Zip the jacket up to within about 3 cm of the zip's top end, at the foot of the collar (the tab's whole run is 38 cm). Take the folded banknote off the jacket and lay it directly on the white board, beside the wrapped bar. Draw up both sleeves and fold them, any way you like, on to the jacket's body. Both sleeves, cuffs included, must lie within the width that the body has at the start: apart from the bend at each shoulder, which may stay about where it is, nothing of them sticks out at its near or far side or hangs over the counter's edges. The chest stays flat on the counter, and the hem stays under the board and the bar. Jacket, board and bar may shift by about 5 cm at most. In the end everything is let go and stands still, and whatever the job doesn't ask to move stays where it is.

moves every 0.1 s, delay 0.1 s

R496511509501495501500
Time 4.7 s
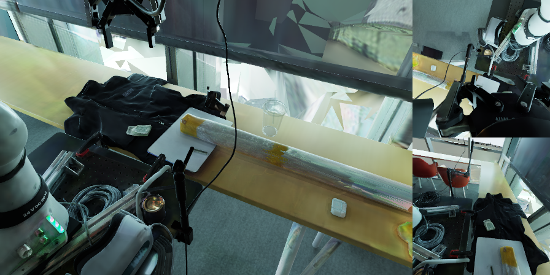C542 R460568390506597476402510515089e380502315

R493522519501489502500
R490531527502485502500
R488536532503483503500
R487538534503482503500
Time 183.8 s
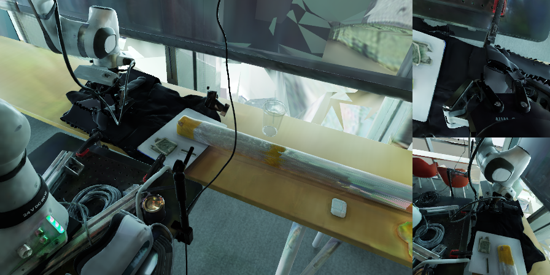C542 R410662464488598487404492525053e412511393

R504518501
R504519501
R504519501
R504517501499500497500
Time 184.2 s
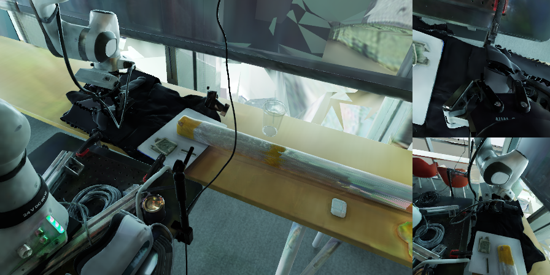C542 R410665464488598487404492525053e413512395

R504514502499500497500
R504511502499500497500
R504509502499500497500
R504508502499500497500
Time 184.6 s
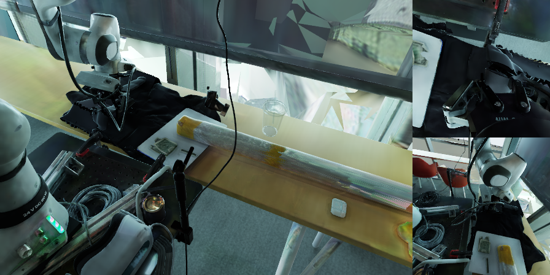C542 R410666464488598487403492525053e413513396

R504508502499500497500
R503507503
R502507503
R502506503
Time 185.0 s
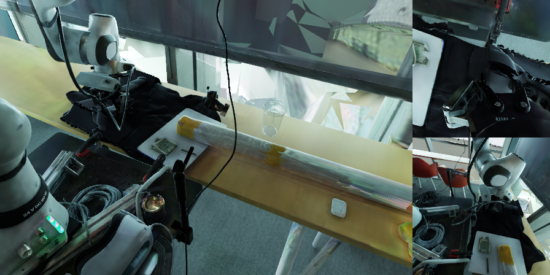C542 R411667464491599486403494524053e413513396

R502506502
R502506502
R501506501
R501505501
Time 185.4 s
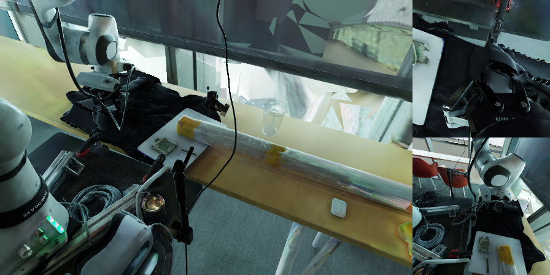C542 R411667464491599486403495525053e413513397

R501505501
R501505501
R501505501
R501505501
R501505501
R501505501
R501505500
R501505500
R501505500
R501505500
R501505500499500501460
R501505500499500501460
R501505500499500501460
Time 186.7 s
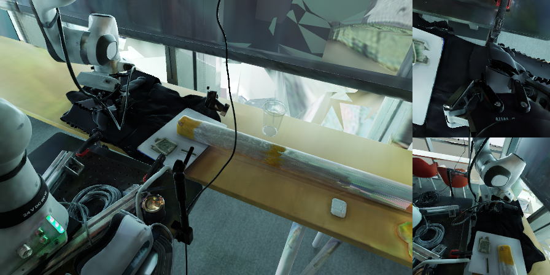C542 R411667465491599487403494525047e413513397

R501506496498500501460
R500506494498500501467
R500506494498500501475
R500505494498500501475
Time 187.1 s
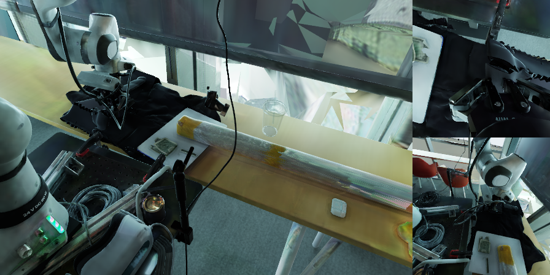C542 R411667466491599487403494525025e413514397

R500505494498500501475
R500504494
R500504494
R500504494
R500504494
R500504494
R500504494
R500504494
R500504494
R500504494
R500504494
R500504494
R500504494
R500504494
R500504494
R500504494
R500504494
R500504494
R503493496499498500490
R506483498500497500490
R512472504501497500490
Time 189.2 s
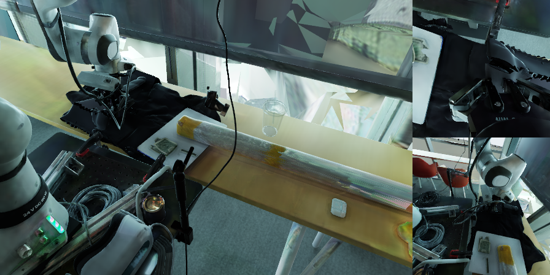C542 R411667466491599487403494526025e413514397

R518462509502496499490
R526454518503495499490
R532450523503494498490
R535458529503494498490
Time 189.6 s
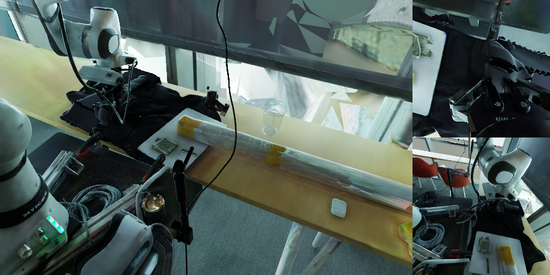C542 R415660471493599489403495524025e413512395

R535468531503495498490
R530478526502495499490
R528489522501495499490
R525497518499495500490
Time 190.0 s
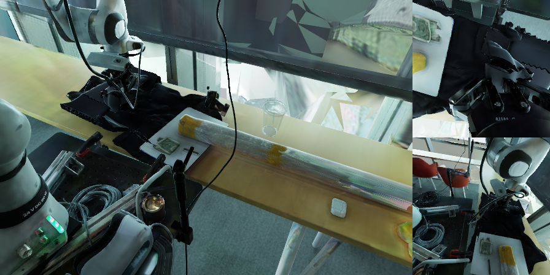C542 R422654480495600494403496523025e414513395

R523501516499496500490
R520501511498496501490
R518501509498496501490
R517499506498496501490
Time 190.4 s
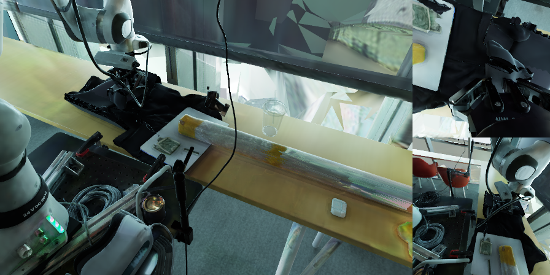C542 R425657485494600494403496523025e416516399

R516498505498496500490
R515497504498496500490
R515496503497496500490
R515496502497496500490
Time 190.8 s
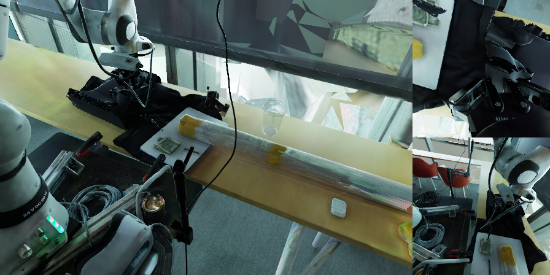C542 R427659488494600494403496523025e417519401

R514496501497496500490
R513496499498496500490
R512495497498496500490
R511494495498496500490
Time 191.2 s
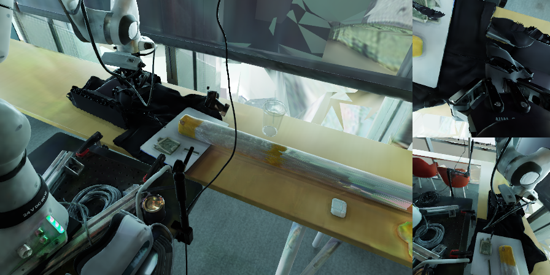C542 R428659490494600494403496523025e418520402

R510494494498496501490
R510494494498496501490
R510494494498496501490
R509494494498496500490
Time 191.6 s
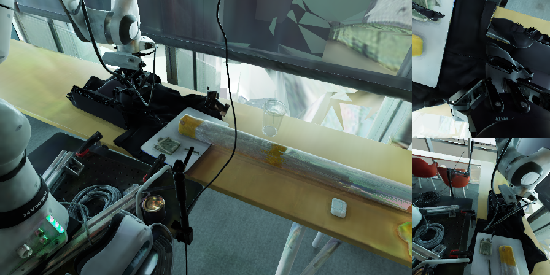C542 R429659490494600493402496522025e418520402

R507495495498497500490
R505495496
R504495497
R502496499
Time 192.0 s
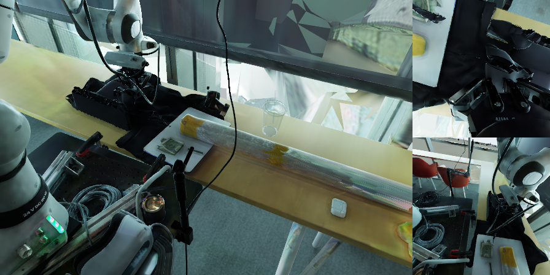C542 R430659489494599491402496519025e418520402

R501496499
R500497500
R499497500
R499497499
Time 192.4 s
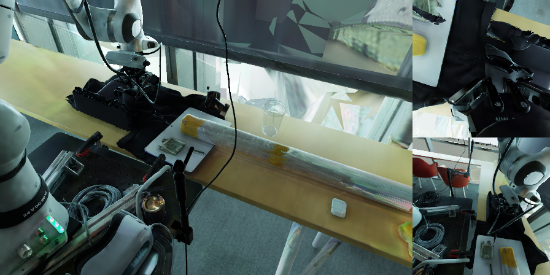C542 R430659489494599491402496519025e418520402

R499497499
R499497499
R499498499
R499498499
R498499499
R498500498
R498500498
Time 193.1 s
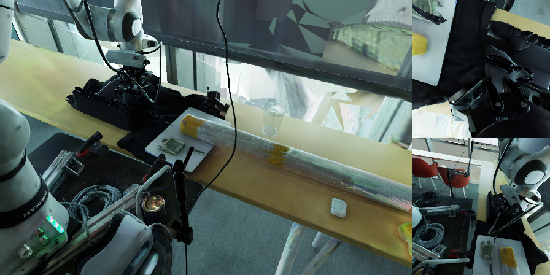C542 R431658489494599491402496519025e418520402

R498501498
R498500498500501500528
R498500499500501500528
R499500499500501500528
R498500501501501501521
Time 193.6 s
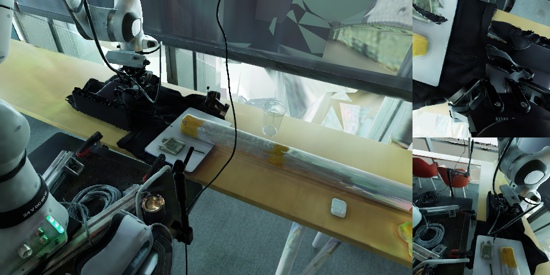C542 R431658488495599490402497519041e419520402

R496500503501501501512
R494500505
R493500505
R494501505
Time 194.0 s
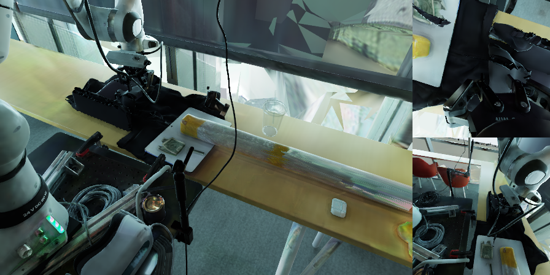C542 R432658487495599490402497519053e419519401

R495501504
R497501504
R498501503
R499501503
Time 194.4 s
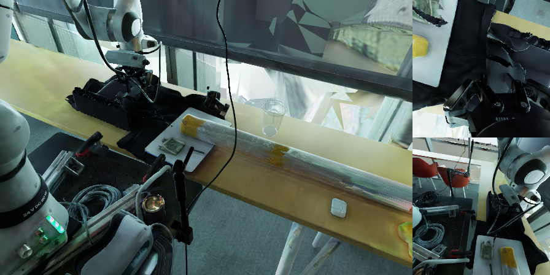C542 R430658488494599490402496519053e419519401

R499501503
R501479504
R502457505
R496440503505504497511
